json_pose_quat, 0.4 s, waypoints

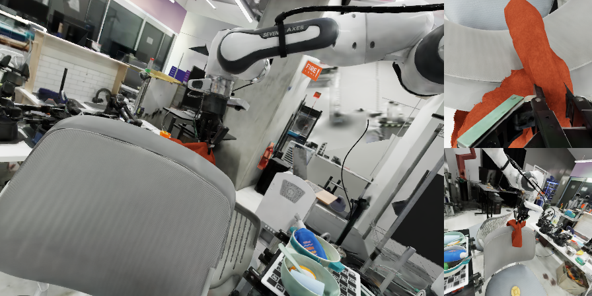R 654 59 325, -21 -4 -98, -97 15 20, 22. Camera 293 602 507, 48 -85 -23, -75 -53 40
{"arm": {"position": [0.654, 0.059, 0.325], "rotation": [0.092, 0.649, -0.753, -0.055], "gripper": 0.022}}

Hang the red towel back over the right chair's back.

{"arm": {"position": [0.648, 0.056, 0.300], "rotation": [0.080, 0.644, -0.758, -0.070], "gripper": 0.000}}
